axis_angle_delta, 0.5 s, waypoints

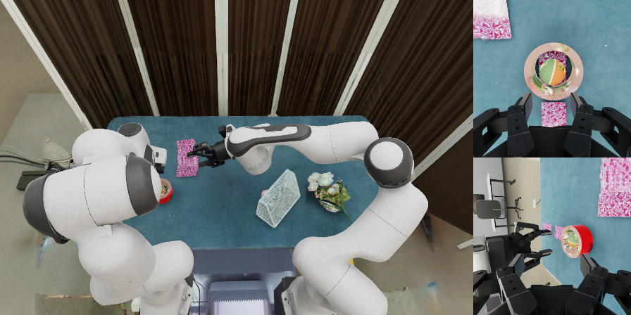R 440 180 208, -6 86 -50, 3 -50 -86, 70. L 394 366 118, 1 4 -100, -100 -7 -1, 48. Camera -152 26 1131, 55 0 -83, 3 -100 3

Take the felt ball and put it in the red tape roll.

right position: 0.0 0.0 0.0; rotation: 0.75 0.64 -0.17 0.1; gripper: 7.0
left position: -0.8 5.0 7.9; rotation: 0.99 0.17 -0.03 5.5
